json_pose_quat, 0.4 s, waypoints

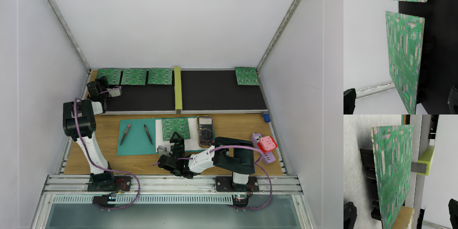R 205 -15 63, 94 8 -33, 33 5 94, 88. L 543 394 98, 93 4 -36, -36 -2 -93, 86. Camera -164 7 950, 51 0 -86, 0 -100 0
{"right": {"position": [0.205, -0.015, 0.063], "rotation": [0.395, 0.545, 0.608, 0.420], "gripper": 0.088}, "left": {"position": [0.543, 0.394, 0.098], "rotation": [0.407, -0.598, 0.568, -0.392], "gripper": 0.086}}

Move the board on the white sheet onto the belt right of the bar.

{"right": {"position": [0.205, -0.013, 0.064], "rotation": [0.392, 0.547, 0.607, 0.423], "gripper": 0.089}, "left": {"position": [0.549, 0.394, 0.106], "rotation": [0.410, -0.593, 0.568, -0.398]}}
